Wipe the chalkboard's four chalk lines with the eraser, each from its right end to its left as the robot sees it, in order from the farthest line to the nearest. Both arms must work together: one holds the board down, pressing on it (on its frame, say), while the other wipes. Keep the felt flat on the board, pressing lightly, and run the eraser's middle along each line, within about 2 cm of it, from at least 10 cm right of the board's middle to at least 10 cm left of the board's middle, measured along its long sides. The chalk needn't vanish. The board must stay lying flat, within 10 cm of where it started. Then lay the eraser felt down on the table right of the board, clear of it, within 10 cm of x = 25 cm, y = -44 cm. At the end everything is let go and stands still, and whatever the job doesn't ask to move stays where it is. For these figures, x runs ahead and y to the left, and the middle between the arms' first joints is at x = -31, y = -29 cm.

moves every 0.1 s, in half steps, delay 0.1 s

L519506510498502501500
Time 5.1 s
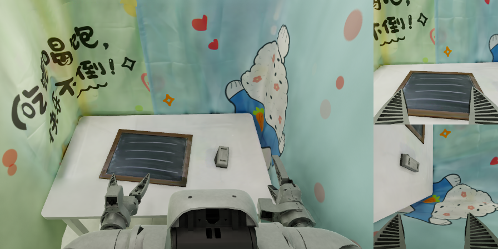C547 R577688368501537593499407537119e541648212 L448695368502533594600499499119e445647205

L538512521496502500500
L552512529496502500500
L557512535495504503500
L549510533
L549508533496502502500
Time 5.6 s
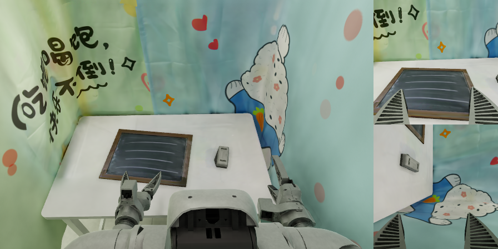C547 R577688368501537593499407537119e541648212 L459699373504538593600499497119e443658211

L554516535494502501500
L546512532496504500500
L547510534496504502500
L554514535495502503500
L549512533496502502500
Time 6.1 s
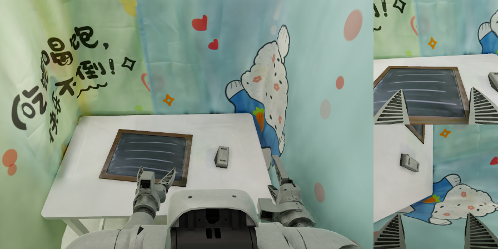C547 R577688368501537593499407537119e541648212 L473703380506543590600499494119e445673223

L546512535496502502500
L553514535494502501500
L547510534494502501500
L548510536496502502500
L554514537496502502500
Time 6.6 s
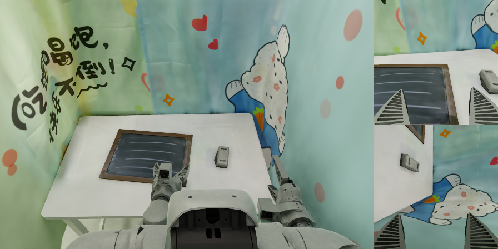C547 R577688368501537593499407537119e541648212 L486707387508547588600500491119e451686240

L546512532496502500500
L547510534494502501500
L554514535494502501500
L549512533496502502500
L547512534496502502500
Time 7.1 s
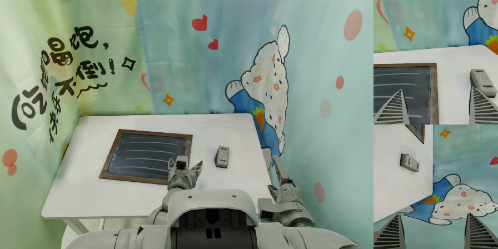C547 R577688368501537593499407537119e541648212 L500712395510552585599500489119e460692254

L555514536494504501500
L551512532494502501500
L549510533494502501500
L556514534494504501500
L551510532
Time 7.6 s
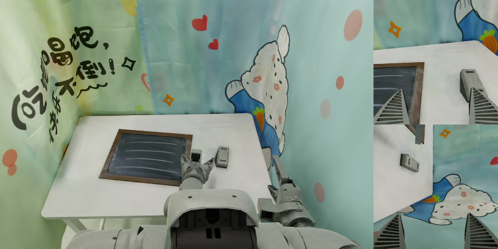C547 R577688368501537593499407537119e541648212 L513716402512557581599500486119e469693267

L551510532496502500500
L559512534494502501500
L553510531
L555510532497502499500e517494550
L555510532e511494551
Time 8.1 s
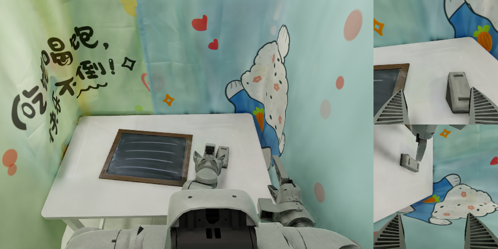C547 R577688368501537593499407537119e541648212 L527721409513561578599500484119e478692278

L546508535
L527504522
L525502516
L525504516e497498533
L526504516e490500537
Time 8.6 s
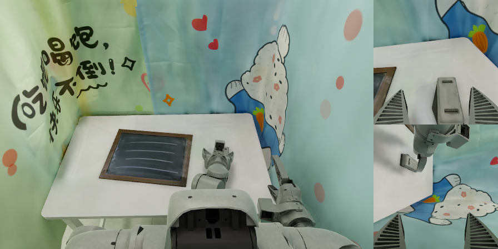C547 R577688368501537593499407537119e541648212 L536723415513561578599500484119e480690285

L516502517
L515500512
L515500508
L513500507e487500527
L513500507e481502533
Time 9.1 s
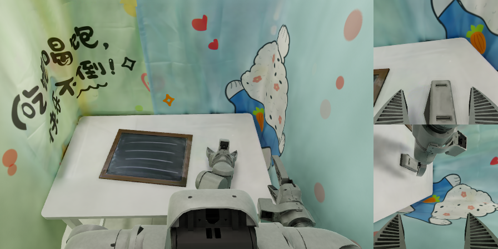C547 R577688368501537593499407537119e541648212 L540724417513561578599499484119e480690290

L502498512
L507498510
L510500506
L506498503e490500519
L503498501e487500518
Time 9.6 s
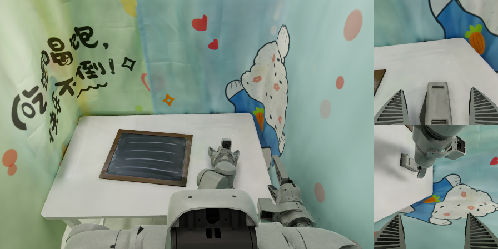C547 R577688368501537593499407537119e541648212 L542725418513561578599500484119e478690294

L496496505
L499496503
L501496502
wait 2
R500500500500500500460 L503506505498502501472
R500500500500500500460 L505514509498500501472
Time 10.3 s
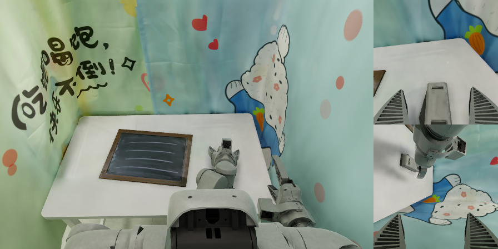C547 R577688368501537593499407537109e541647212 L542725419513561578599500483111e476691296

R500500500500500500460e539490479 L503520510498500501489
R500500500500500500460e554488474 L503518510e480502522
R496502497500498500460 L502516508e476502524
R497500499500500500465 L493508508
R500502500500500500479e549488481 L496508505
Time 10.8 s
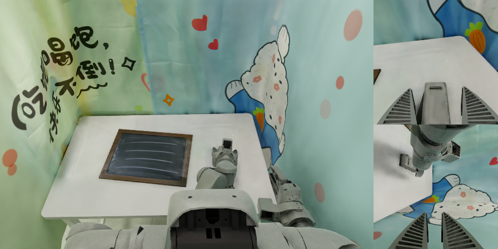C547 R577687368501536593499407536018e547646209 L543728421513562578599500483090e473690300

Re560486477 L499512503
R497502499500500500506 L501514502
R499502498498500501506 L502512504
R504500500500502500505e533492489 L502512504e484500513
R503498501500500500505e537492489 L501512502e482500514
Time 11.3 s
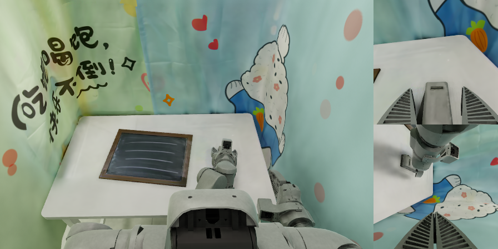C547 R577688368501537593499407537001e552645207 L544730422513562578599500483090e473690301

R497500499500498500505 L494512506
R502500499500500500505 L497512504
L501512502
L501512502
L501512502
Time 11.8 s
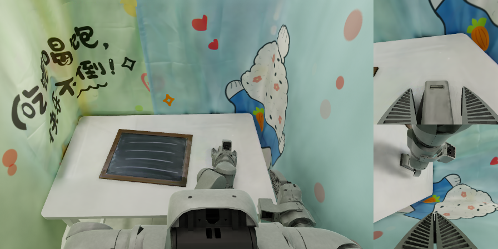C547 R578688368501537593499407537001e556644206 L543733423513561578599500484090e471690303

Re516496496 L501512502
Re516496496 L501512502
L500508500
L499504498e489500506
Le490500507
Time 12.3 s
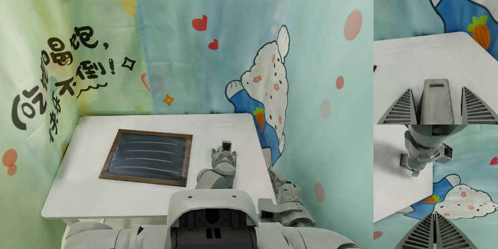C547 R578688368501537593499407537001e558644205 L544735423513562578599500483090e470690304

L495500503
hold
hold
L500502500500500500465
L500502500500500500465
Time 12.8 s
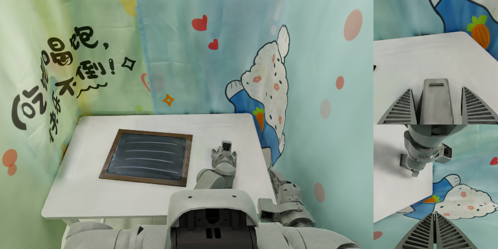C547 R577688368501537593499407537001e558644205 L544735423513562578599500483081e469690304

L500502500500500500483
hold
hold
hold
L499490498
L499478498
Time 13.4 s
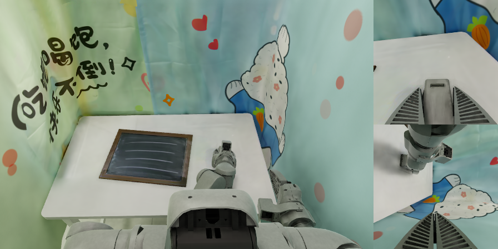C547 R578688368501537593499407537001e558644205 L543735423513561578599500483057e469690305

L500458500
L501446502
L502462504
L502484504
L498496501
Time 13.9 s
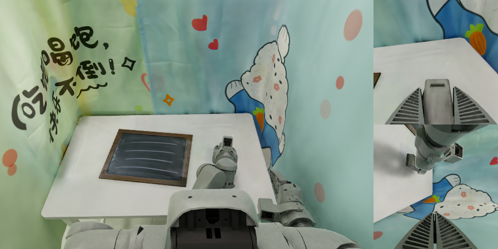C547 R578688368501537593499407537001e558644205 L544727423513562578599500483057e471690305

L498496501
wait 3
L478498509
L458498515
L441498522
L436498525500498500500
L445498520
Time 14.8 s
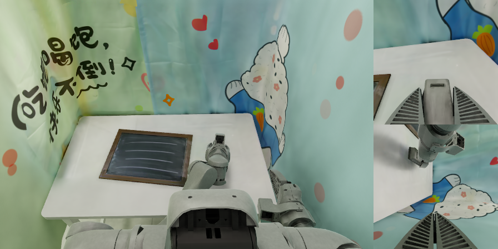C547 R578688368501537593499407537001e558644205 L534726426513562578599500484057e466690306

L451498519
L441498522
L445498520503498501500
L447500519
L440502523
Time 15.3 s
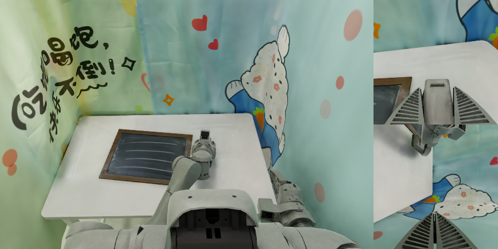C547 R578688368501537593499407537001e558644205 L520726432511561578599500486057e458691306

L445504520
L448502521500500500500
L440504523
L445502520501498502500
L447504519
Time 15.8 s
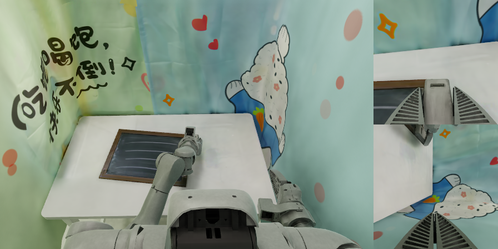C547 R578688368501537593499407537001e558644205 L505727437510561578599500487057e449691307

L448504521e456490512
L446504522e456490512
L465500514
L476502510
L478502509
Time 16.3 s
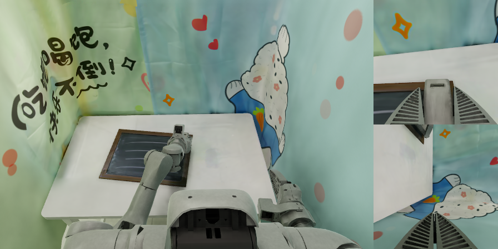C547 R578688368501537593499407537001e558644205 L494728441510561579599501487057e441690308

L473502512
L481504510
L484502508
L488502507e480492509
L489500506e480490509
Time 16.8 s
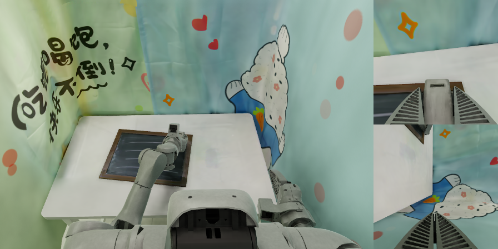C547 R578688368501537593499407537001e558644205 L489729443510561578599500487057e438689309

L483500507
L487500505
L489502506
L494502506
L497500504
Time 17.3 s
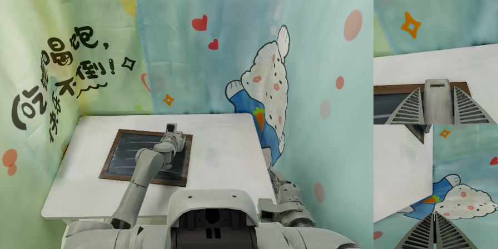C547 R578688368501537593499407537001e558644205 L486729444510561579599501487057e434688309

hold
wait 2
R495508503e497508504
R477532508496496505500e498528513
R453564518492492511500e496558527
R419586531491484516500e495584541
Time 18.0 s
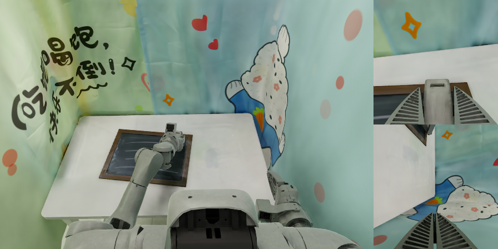C547 R574693368498539592501408539001e557647207 L486729444510561579599501487057e434687310

R392598544490478519500e495602559
R363600554488472520500e493612576
R339592560489466517500e492614592
R323578564490460515500e491610607
R318564562492456511500e492602617
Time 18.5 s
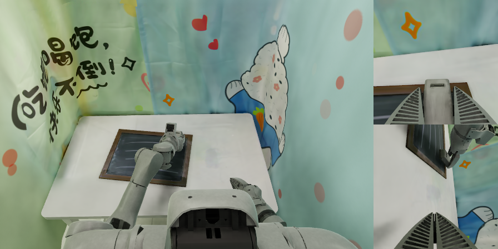C547 R541720378470548582505415552001e556670223 L486729444510561579599501487057e434687310

R325546559494456506500e492588622
R338534549496456500500e492572622
R360520540498458496500e493558615
R390512531499464494500e496542599
R423506525502474495500e497528576
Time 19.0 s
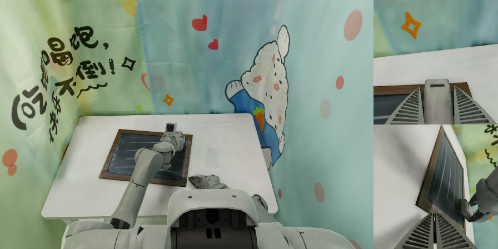C547 R503732386443553563489419557001e554688248 L486729444510561579599501487057e434687310

R457500518503484496500e498516548
R482498509501492497500e499506523
R494498506
R497498504
hold
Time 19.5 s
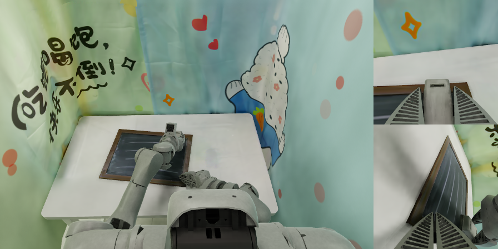C547 R492733389437554556479419555001e553692259 L486729444510561579599501487057e434687310

hold
R498504501 L500504500
R498508501 L502506499500498500500
R501508502 L502510499
R501510502 L501512497
R502510504 L498512496
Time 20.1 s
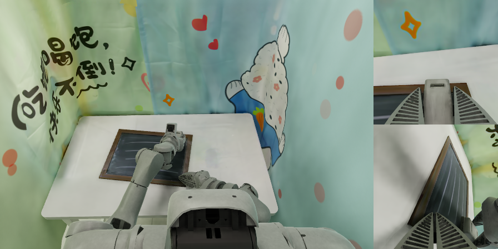C547 R492734389437554555479419555001e553692259 L486729445510561579599500488057e434688310

R504508503 L501510497
R504508503 L501510497
R505510502 L501512497
R505512502 L499514498e492496502
R507512501 L498512496e490496503
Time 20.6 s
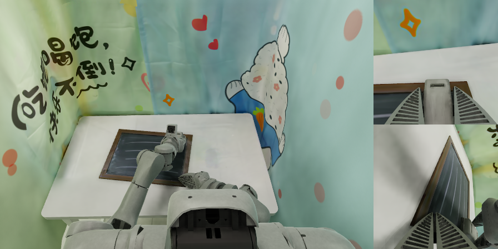C547 R491736389436554555479419555001e554692259 L487732444510561579599500488057e434688309

R509512500 L495510498
R510514497 L497508499
R512514496 L499508498
R510514497 L499506498
R510514497 L499506498
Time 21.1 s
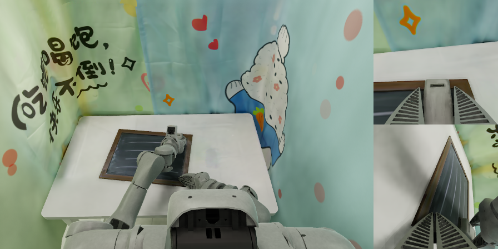C547 R491736389436553556479418554001e554692259 L486733444510561579599500488057e433687309

R510514497 L501506497
R510514497 L501506497
R510514497 L501504497
R510514497 L499504498
R510514497 L499504498
R510514497
R510514497 L484502499
R510514497 L467502502
R510514497 L446502504
R510514497 L436506507
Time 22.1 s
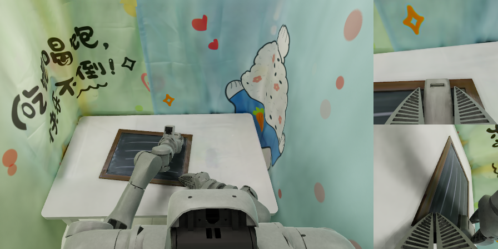C547 R491736389436553556480418554001e554692259 L483733445510561579599500488057e430686309

R510514497 L430508510
R510514497 L430508510
R510514497 L430510508
R510514497 L423508504
R510514497 L421508501
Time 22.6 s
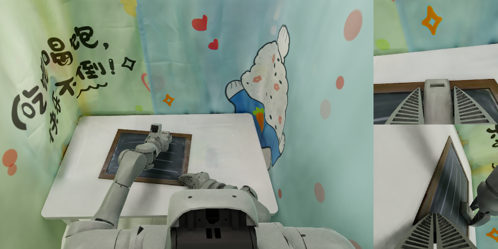C547 R491736389436553556480418554001e554692259 L470733448511560579599499487058e422684307

R510514497 L427508498
R510514497 L428508497
R510514497 L428508500
R510514497 L427508503
R510514497 L427508503
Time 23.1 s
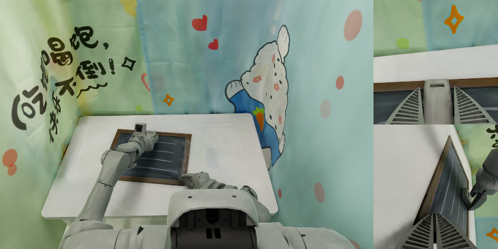C547 R491736389436553556480418554001e554692259 L451733449510560579599500487058e413679304

R510514497 L427508503
R510514497 L428508502
R512514496 L406512507e470476495
R512514496 L400512508
R510514497 L430510501
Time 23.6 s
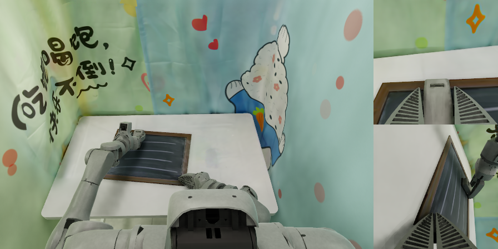C547 R491736389436553556480418554001e554692259 L435733451511560579599500487058e406674303

R510514497 L419510497
R510514497 L448502491e484486495
R510514497 L460490489496496505500e490492494
R510514497 L505466488
R510514497 L579444492
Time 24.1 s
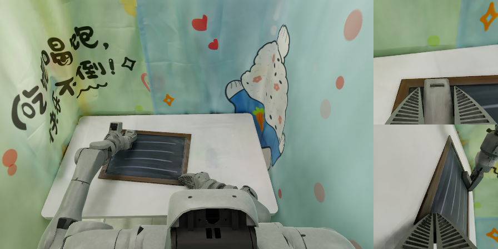C547 R491736389436553556480418554001e554692259 L426732449509562578599501488058e404672302

R510514497 L583458490
R510514497 L567480485
R510514497 L559496478
R510514497 L562500476
R510514497 L560500477
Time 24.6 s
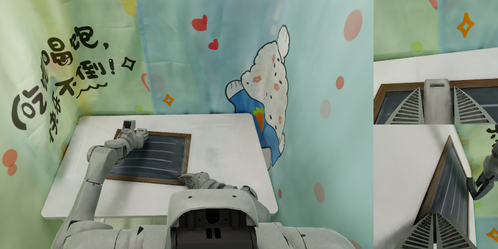C547 R491736389436553556480418554001e554692259 L442726446508562578599501488058e410678302

R510514497 L560500477
R510514497 L560500477
R510514497 L560500477
R510514497 L557500479e517512493
R510514497 L555500480e515510494
